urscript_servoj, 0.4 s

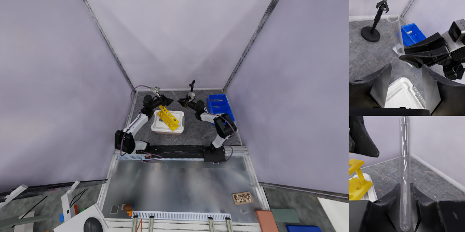R joints 27 99 50 61 -30 7, 389 2 262, 51 84 20, 86 -52 -2, 17. L joints -18 75 54 18 32 -31, 357 77 311, 64 -77 -4, -63 -55 54, 51. Camera -164 12 955, 49 4 -87, 1 -100 -4
servoj([0.4777, 1.7199, 0.8787, 1.0602, -0.5240, 0.1173]) # right
rq_move(203) # right
servoj([-0.3172, 1.3126, 0.9400, 0.3218, 0.5578, -0.5411]) # left
rq_move(101) # left

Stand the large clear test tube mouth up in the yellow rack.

servoj([0.4776, 1.7163, 0.8399, 1.1688, -0.5387, 0.1474]) # right
rq_move(255) # right
servoj([-0.3368, 1.3555, 0.9574, 0.3955, 0.5030, -0.5482]) # left
rq_move(106) # left
